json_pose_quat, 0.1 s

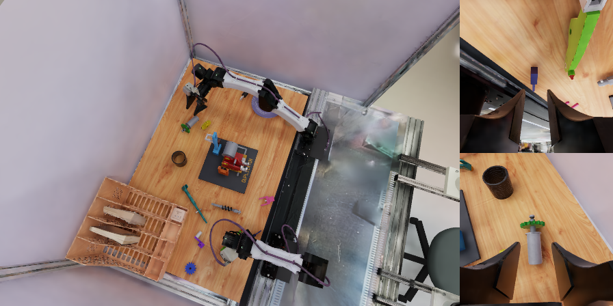R 598 -208 124, 35 87 -36, 92 -38 -4, 49. L 128 271 57, -1 -3 -100, 83 -56 1, 29. Camera 214 303 1349, 10 -28 -95, -94 -34 0
{"right": {"position": [0.598, -0.208, 0.124], "rotation": [0.327, -0.691, -0.448, -0.463], "gripper": 0.049}, "left": {"position": [0.128, 0.271, 0.057], "rotation": [0.011, 0.883, 0.469, -0.011], "gripper": 0.029}}

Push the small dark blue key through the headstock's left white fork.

{"right": {"position": [0.593, -0.213, 0.087], "rotation": [0.340, -0.681, -0.453, -0.465]}, "left": {"position": [0.130, 0.271, 0.057], "rotation": [0.013, 0.883, 0.469, -0.009], "gripper": 0.027}}
